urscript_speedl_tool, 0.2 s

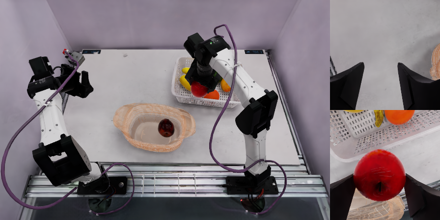R 135 724 561, 15 93 32, 86 4 -51, 75. L -338 693 545, 34 59 73, 91 0 -42, 59. Camera 933, -2 85 52, 100 2 0

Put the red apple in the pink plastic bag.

speedl(in_tool([-0.070, -0.045, -0.040, 0.14, -0.04, -0.12]), a=5) # right
rq_move(100) # right
speedl(in_tool([0.000, 0.000, 0.000, 0.00, 0.00, 0.00]), a=5) # left
rq_move(76) # left
